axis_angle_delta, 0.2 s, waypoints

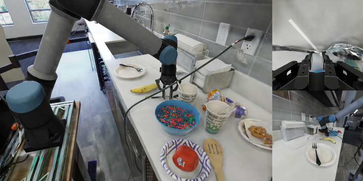R 581 62 26, -21 -54 -82, 93 -36 0, 22. Camera 308 -531 490, 15 82 -55, 98 -21 -4

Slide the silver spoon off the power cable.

position: 0.5 1.6 0.0; rotation: 0.03 0.03 1.00 4.5; gripper: 2.2
